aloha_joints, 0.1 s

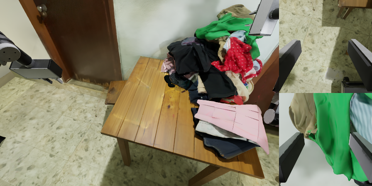R joints 159 -70 -84 -74 11 79 86, 866 -553 434, 90 -17 -41, -40 8 -91, 44. L joints -131 -62 121 -117 -37 114 -43, 637 420 223, 38 -1 -92, 0 -100 1, 45. Torso joints 534. Base. Head 0 47. Camera 143 0 672, 68 0 -73, 0 -100 0
[-2.282, -1.083, 2.105, -2.033, -0.643, 1.991, -0.746, 0.54, 2.783, -1.214, -1.473, -1.292, 0.184, 1.387, 1.497, 0.54, 0.534, 0.000, 0.000, 0.000, 0.000, 0.819]

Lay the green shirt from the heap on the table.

[-2.282, -1.083, 2.105, -2.033, -0.643, 1.991, -0.746, 0.54, 2.803, -1.224, -1.484, -1.196, 0.175, 1.308, 1.491, 0.55, 0.534, 0.000, 0.000, 0.000, 0.000, 0.817]
